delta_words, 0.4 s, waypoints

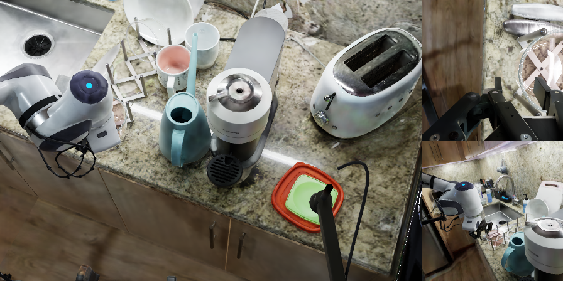R -290 1152 594, -19 96 21, 35 -13 93, 42. Camera 1256, 0 89 45, 100 0 0

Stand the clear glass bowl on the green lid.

R left 3 down 43 away 16 tipaway 1 close 1
